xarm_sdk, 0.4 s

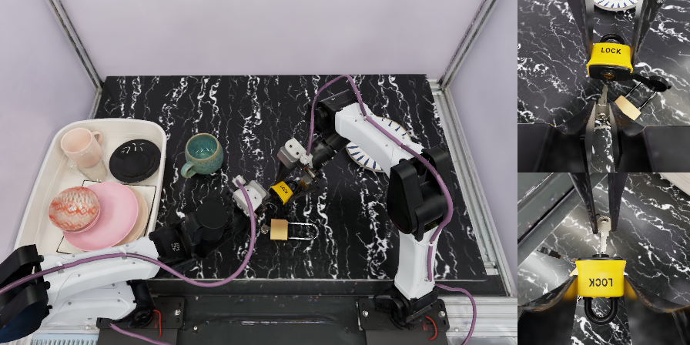R 245 -30 177, -51 73 -47, 78 61 10, 47. L 207 25 177, 68 -67 -28, -72 -69 -11, 18. Camera -176 11 962, 51 2 -86, 1 -100 -2
right.set_servo_cartesian([244.9, -30.1, 177.0, 167.4, -61.4, 139.2])
right.set_gripper_position(459)
left.set_servo_cartesian([206.5, 25.2, 177.4, -158.0, -72.7, -67.5])
left.set_gripper_position(173)

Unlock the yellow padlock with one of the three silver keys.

right.set_servo_cartesian([244.9, -30.1, 177.1, 167.3, -61.4, 139.3])
right.set_gripper_position(32)
left.set_servo_cartesian([207.0, 21.8, 184.6, -157.4, -74.0, -68.5])
left.set_gripper_position(0)
